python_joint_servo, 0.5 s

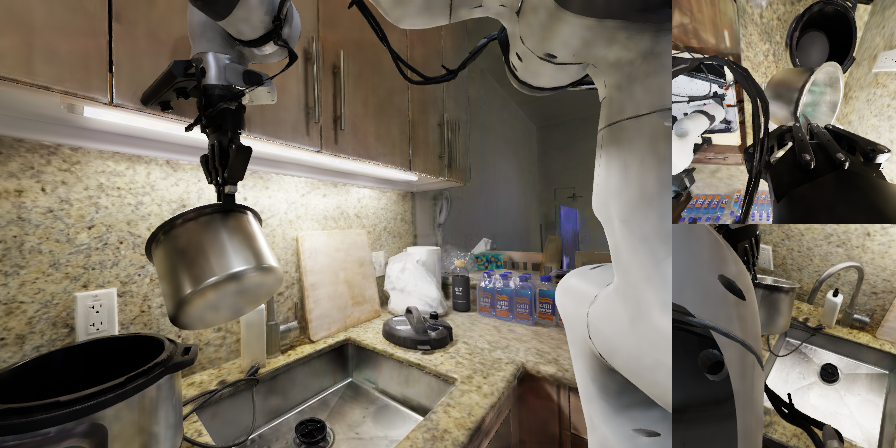R joints 24 -6 1 -93 -3 87 112, 480 209 589, 2 -4 -100, 100 6 2, 7. Camera 35 401 541, 70 -71 1, -71 -70 -3
arm.servo_j([0.419, -0.110, 0.009, -1.621, -0.051, 1.526, 1.949])
arm.gripper.move(0.007)

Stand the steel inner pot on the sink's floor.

arm.servo_j([0.370, -0.258, -0.060, -1.882, -0.027, 1.657, 1.852])
arm.gripper.move(0.000)
